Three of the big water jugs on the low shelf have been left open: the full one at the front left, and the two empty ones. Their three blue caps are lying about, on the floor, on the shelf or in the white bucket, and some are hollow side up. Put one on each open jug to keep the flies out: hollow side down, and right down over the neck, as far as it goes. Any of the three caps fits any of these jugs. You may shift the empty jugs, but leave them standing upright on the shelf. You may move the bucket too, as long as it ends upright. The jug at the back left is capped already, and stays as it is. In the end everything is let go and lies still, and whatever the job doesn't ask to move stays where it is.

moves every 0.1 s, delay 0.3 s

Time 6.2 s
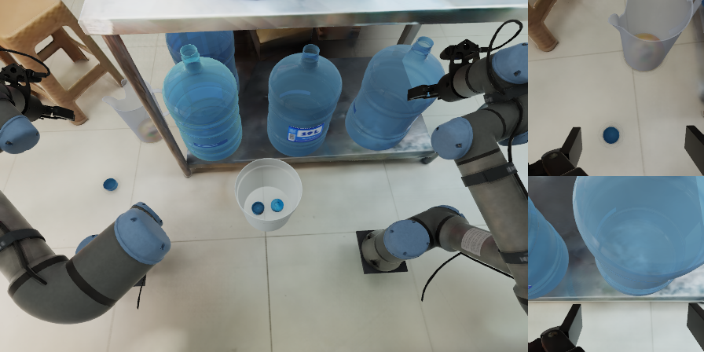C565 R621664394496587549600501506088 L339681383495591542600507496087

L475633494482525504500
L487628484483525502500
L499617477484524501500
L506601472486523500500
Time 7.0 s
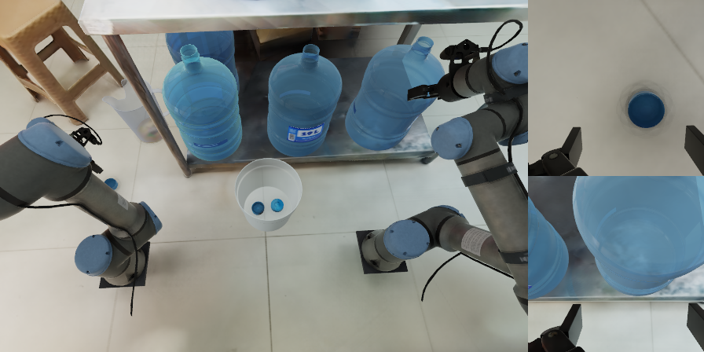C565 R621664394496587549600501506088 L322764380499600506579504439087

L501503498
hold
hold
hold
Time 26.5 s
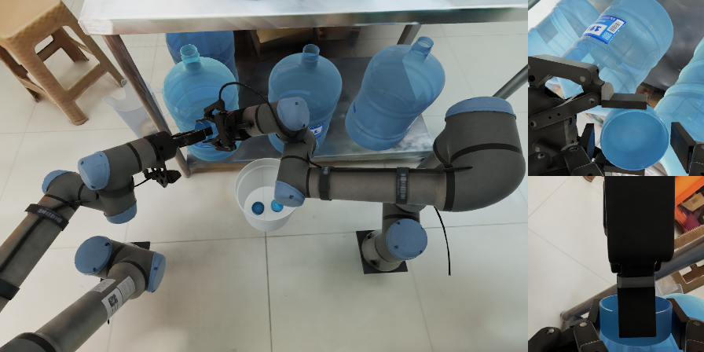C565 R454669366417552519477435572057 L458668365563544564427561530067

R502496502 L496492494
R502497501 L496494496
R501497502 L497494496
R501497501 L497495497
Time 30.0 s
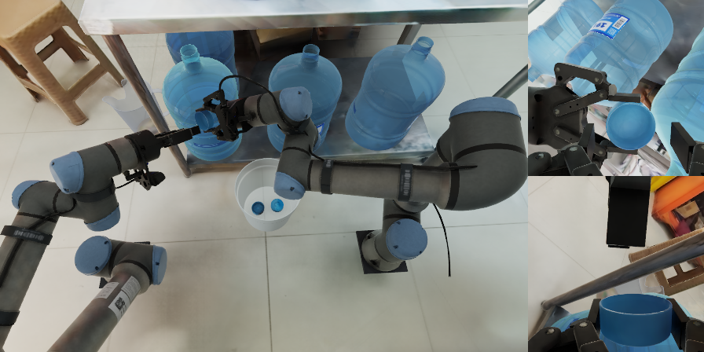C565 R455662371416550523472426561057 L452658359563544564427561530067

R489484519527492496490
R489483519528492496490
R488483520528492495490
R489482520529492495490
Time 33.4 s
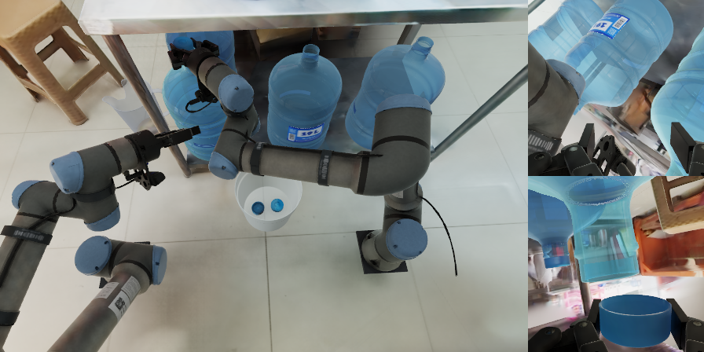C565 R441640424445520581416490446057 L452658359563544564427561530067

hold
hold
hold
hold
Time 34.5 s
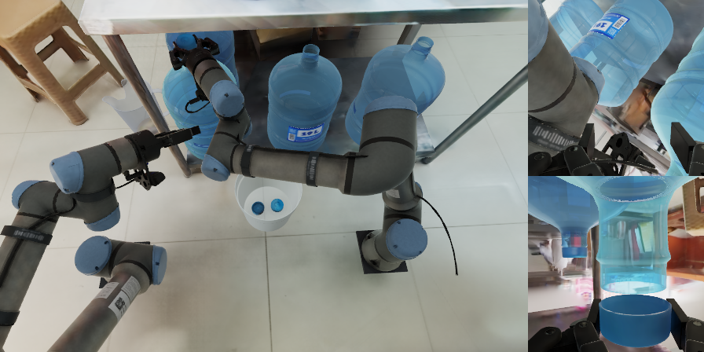C565 R441642428452517586413500451057 L452658359563544564427561530067

R500503500
R500502500
R500503500
R500504500
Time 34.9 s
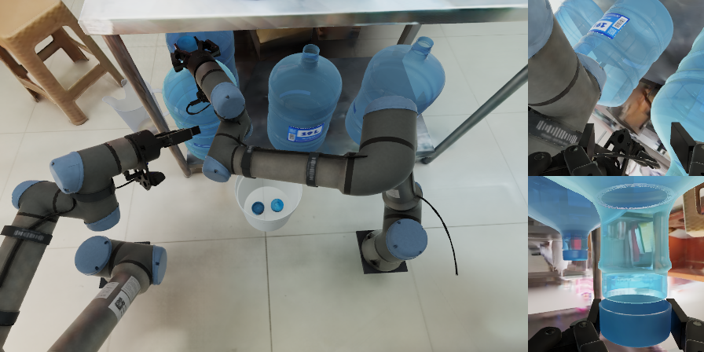C565 R442643428452517586413500451057 L452658359563544564427561530067

R500504501
R499504501
R499504501
R499504500
R500504500
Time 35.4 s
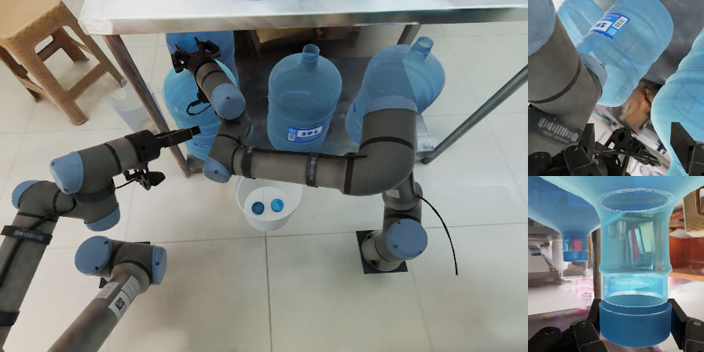C565 R442644428452517586413500451057 L452658359563544564427561530067

R500505500
R500505500
R499505500
R499504500
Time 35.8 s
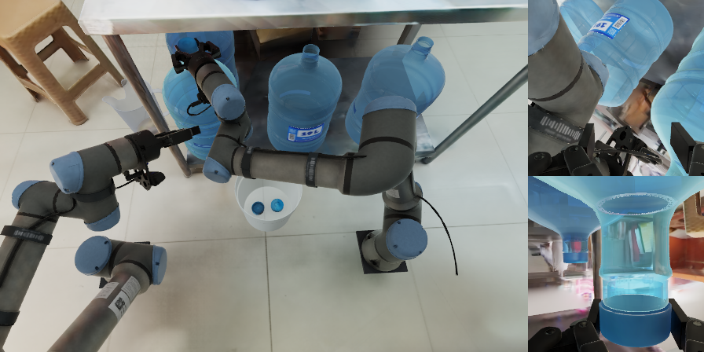C565 R442645428452517586413500451057 L452658359563544564427561530067

R499503500
R500502500
R500502500
hold
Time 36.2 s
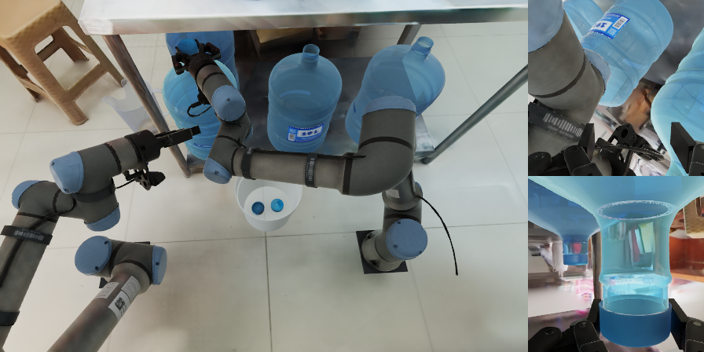C565 R442646428452517586413500451057 L452658359563544564427561530067

hold
hold
R499504500
R500508500
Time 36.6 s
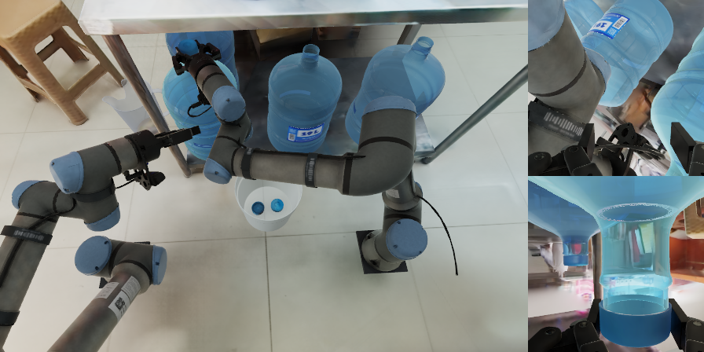C565 R442646428452517586413500451057 L452658359563544564427561530067

R500511500
R500510500
R499507500
R500505500
R500502500
hold
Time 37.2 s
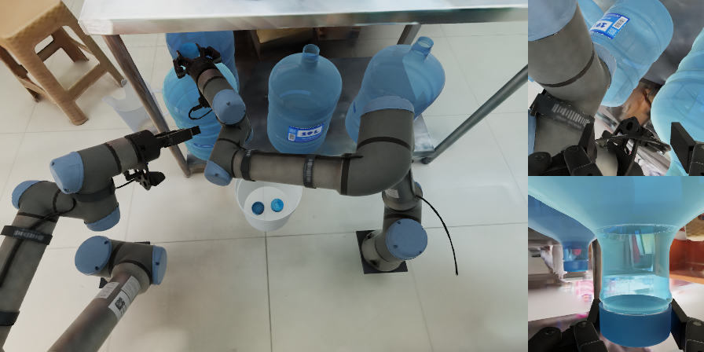C565 R442650428452517586413500451057 L452658359563544564427561530067

R500501500499500499522
R500501500499500499522
R500500500500500499522
R500498500500500500514
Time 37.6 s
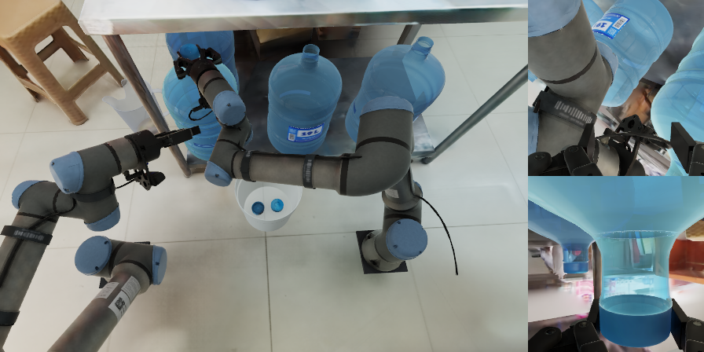C565 R442650428452517586413500451057 L452658359563544564427561530067

hold
hold
hold
hold
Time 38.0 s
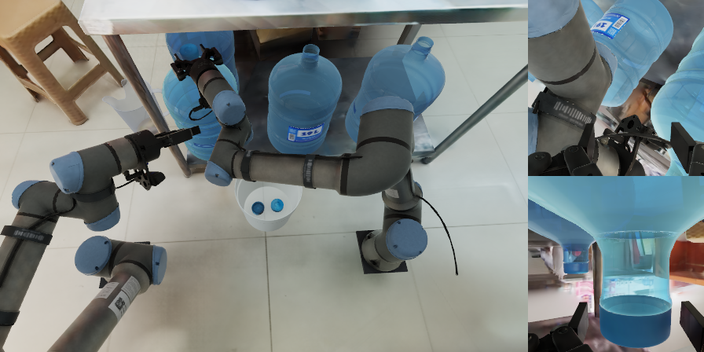C565 R442651428452518586413501451078 L452658359563544564427561530067

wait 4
R500494500500500500506
R500488500500500500506
R500483500500500501506
R500484500
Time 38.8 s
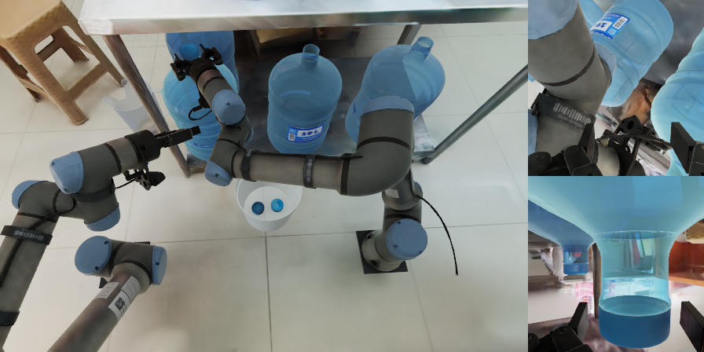C565 R442650428452518586413500451079 L452658359563544564427561530067

R500484500
R500484500
R500487500
R500493500
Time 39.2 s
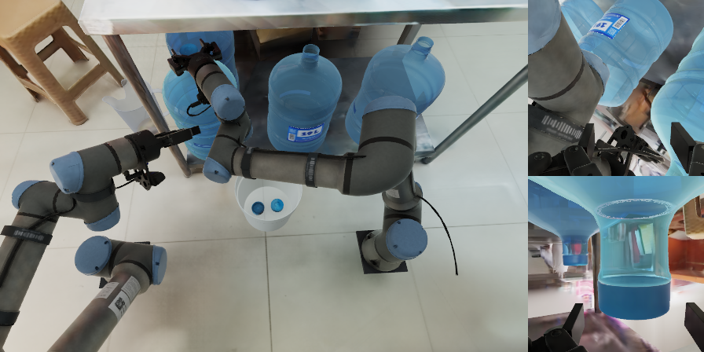C565 R442645428452518586413500451084 L452658359563544564427561530067

hold
hold
hold
R501501498500500498500
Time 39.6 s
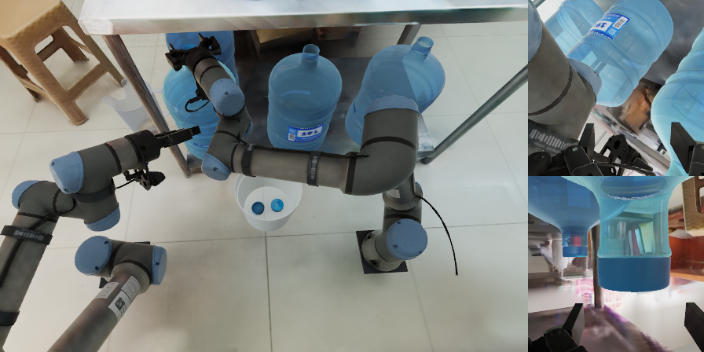C565 R442641428452518586413500451084 L452658359563544564427561530067

R504502491499497494500
R510506481497493487500
R517511470495489481500
R526518462494487477500
R535525455493486475500
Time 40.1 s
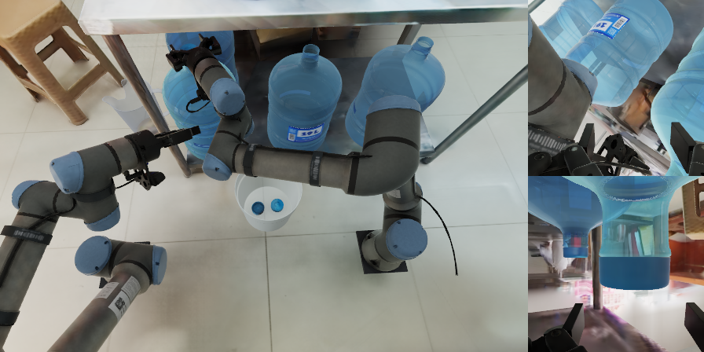C565 R443641426451521585414503449084 L452658359563544564427561530067

R545533451492485474500
R552537450491485474500
R556540453491486476500
R554537458491489479500
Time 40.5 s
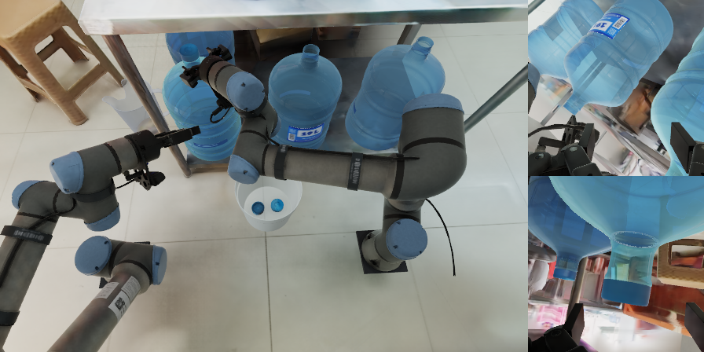C565 R452648412447542574426520435084 L452658359563544564427561530067

R546532466493491483500
R530521478495494489500
R513511490498497495500
R503504498
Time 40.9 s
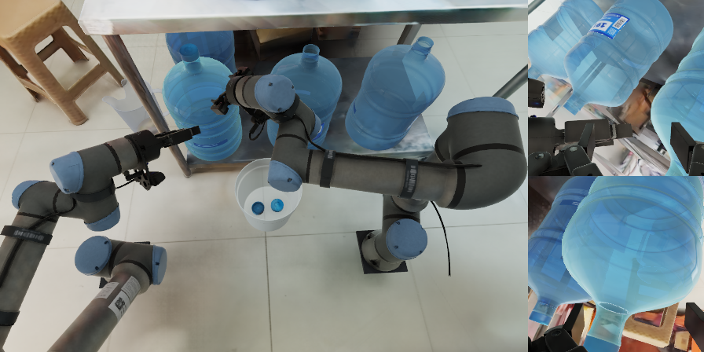C565 R470661395452565559445530422084 L452658359563544564427561530067

R500502500
R500502500
R500502500
R500502500
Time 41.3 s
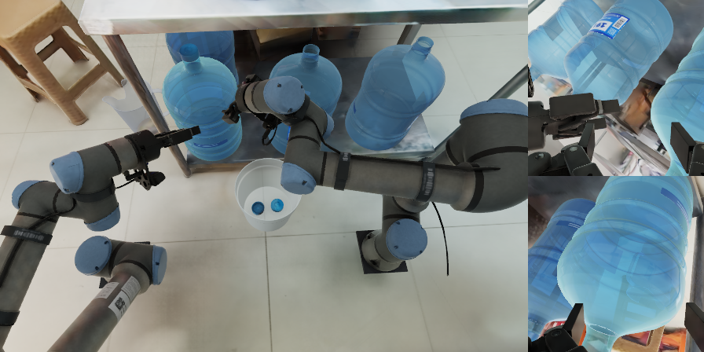C565 R476665391454570555450530419084 L452658359563544564427561530067

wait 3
R499508497499499498500
R498526490497496492500
R497553479493493482500
R501577468489490474500
R508591458485488468500
R520596451481487465500
R531593446479488463500
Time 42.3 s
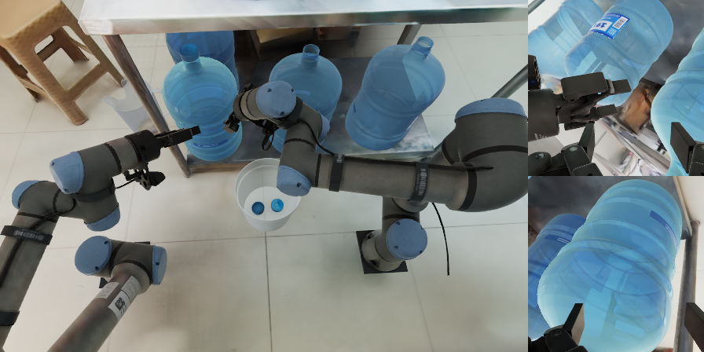C565 R475677386461579548459532414084 L452658359563544564427561530067

R540583446479490463500
R544568448481492466500
R543551455483494471500
R536535464486496477500
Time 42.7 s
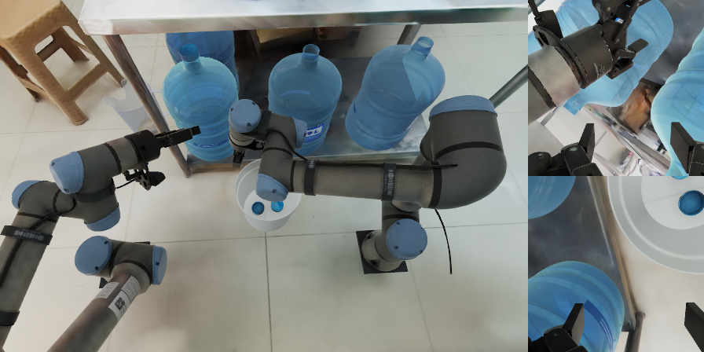C565 R482711369495597522485521403084 L452658359563544564427561530067

R523519478491498485500
R510507490496499493500
R502501497
hold
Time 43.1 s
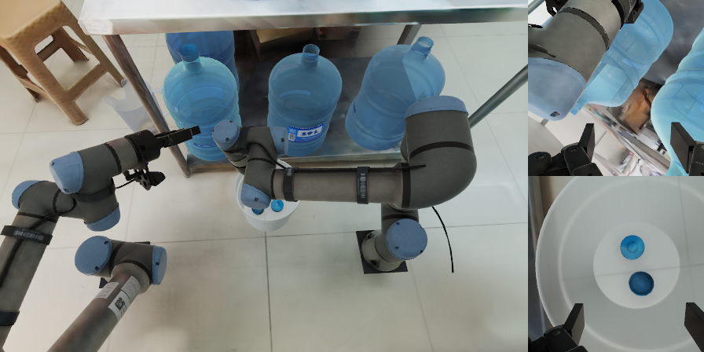C565 R496729353527596501496502400084 L452658359563544564427561530067

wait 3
R500507500
R502527501
R506555501
R513577500
R522588500
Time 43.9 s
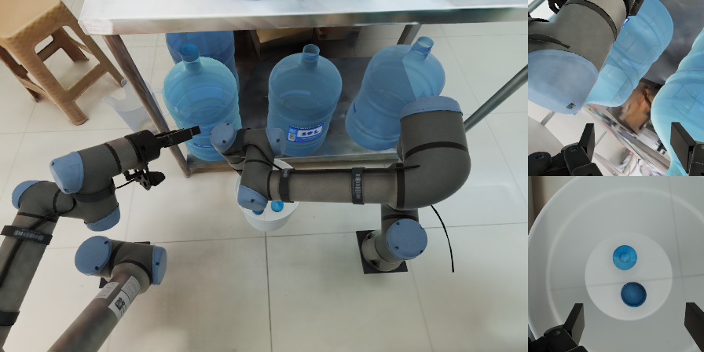C565 R498731351531595499496500400084 L452658359563544564427561530067

R529588499
R534579499
R532562498
R523540499
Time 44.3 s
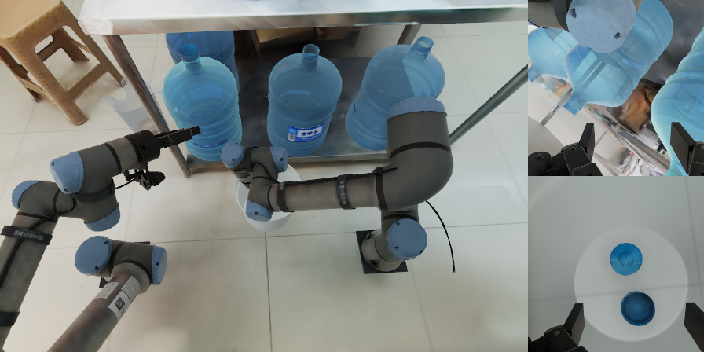C565 R503758351531595499496500400084 L452658359563544564427561530067

R511519500
R504505501
hold
hold
